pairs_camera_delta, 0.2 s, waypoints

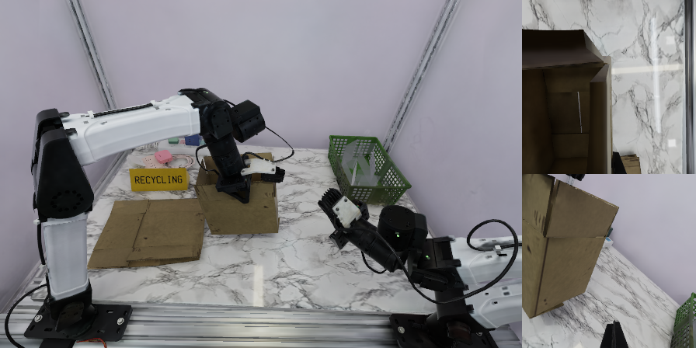R 147 77 597, -58 -43 69, 71 -69 16, 0. L -39 60 609, 27 76 59, -5 62 -78, 2. Camera 640, 5 -76 -64

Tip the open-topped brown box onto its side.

R: rotation rx=+0.1 ry=+0.1 rz=+0.0 | L: position x=-11 y=-31 z=-27 rotation rx=+0.2 ry=+5.5 rz=-6.8 grip=-2
